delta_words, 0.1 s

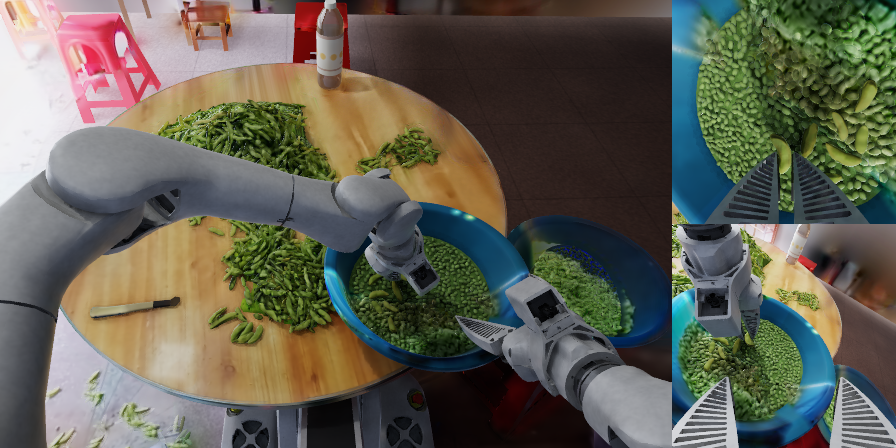R 268 594 335, -5 65 75, 85 -37 37, 119. L 152 740 485, 22 93 30, -80 35 -49, 15. Camera 825, 2 77 63, 100 -3 0

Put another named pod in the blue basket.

R open 1 L right 3 down 5 away 3 tipaway 0 close 1
